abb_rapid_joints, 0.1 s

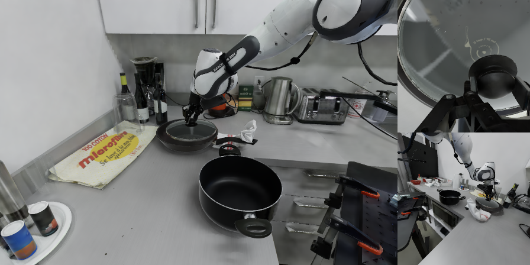R joints -13 60 5 -71 -8 151 5, 823 -130 122, 34 -4 -94, 16 99 1, 47. Camera 273 527 492, 54 -71 -45, -79 -61 1
MoveAbsJ [-13.1,59.8,5.2,-70.8,-8.0,151.0,5.1], vmax, fine, tool0;
g_MoveTo 46.9;

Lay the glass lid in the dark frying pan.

MoveAbsJ [-12.3,62.1,4.8,-66.1,-8.4,150.6,5.4], vmax, fine, tool0;
g_MoveTo 6.0;
